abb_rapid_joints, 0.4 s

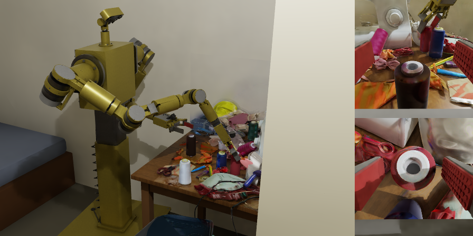R joints -36 103 -152 54 25 -67 -148, 689 -49 101, 46 24 -85, 45 -89 0, 63. L joints -56 -91 152 -108 110 41 -82, 409 84 145, 96 -27 -10, -27 -96 1, 81. Camera 990 -1676 884, -32 88 -34, 94 34 0
T_ROB_R: MoveAbsJ [-36.3,103.1,-152.1,54.1,24.8,-66.7,-147.6], vmax, fine, tool0;
T_ROB_R: g_MoveTo 63.2;
T_ROB_L: MoveAbsJ [-56.1,-91.1,152.3,-107.9,109.7,41.2,-81.7], vmax, fine, tool0;
T_ROB_L: g_MoveTo 81.4;

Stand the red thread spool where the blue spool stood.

T_ROB_R: MoveAbsJ [-37.3,104.0,-151.1,52.7,23.2,-66.0,-148.6], vmax, fine, tool0;
T_ROB_R: g_MoveTo 58.0;
T_ROB_L: g_MoveTo 83.0;
